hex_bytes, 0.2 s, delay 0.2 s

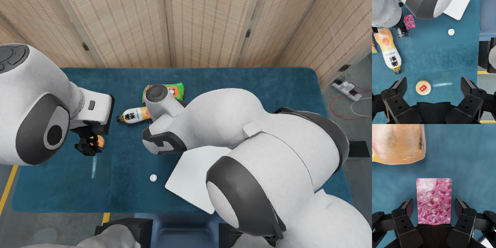R -95 853 312, 0 100 0, 99 0 16, 66. L -248 550 189, 3 100 -1, -5 0 -100, 85. Camera 867, -1 93 37, 100 1 0

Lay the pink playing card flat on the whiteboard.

8027FF80580080080045F800800800800800800006
